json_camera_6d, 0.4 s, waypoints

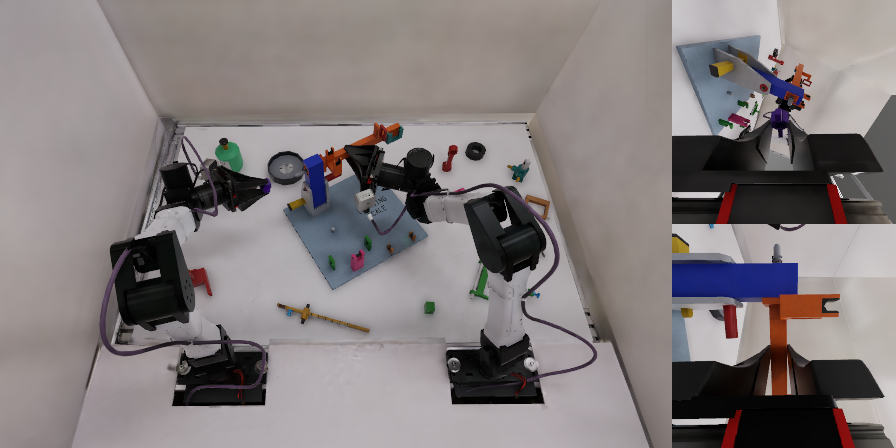R 29 -171 970, -96 -25 16, -1 -50 -87, 24. L -176 -89 934, 79 -36 49, 0 -80 -60, 26. Camera 950, -1 -50 -87
{"right": {"position": [0.029, -0.171, 0.970], "rotation": [-0.291, 0.831, -0.475, -0.012, -0.499, -0.866], "gripper": 0.024}, "left": {"position": [-0.176, -0.089, 0.934], "rotation": [-0.609, -0.477, 0.634, 0.005, -0.801, -0.599], "gripper": 0.026}}

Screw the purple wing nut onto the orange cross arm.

{"right": {"position": [0.021, -0.165, 0.966], "rotation": [-0.256, 0.839, -0.480, -0.011, -0.499, -0.867], "gripper": 0.000}, "left": {"position": [-0.149, -0.095, 0.915], "rotation": [-0.499, -0.584, 0.641, -0.099, -0.696, -0.711], "gripper": 0.000}}
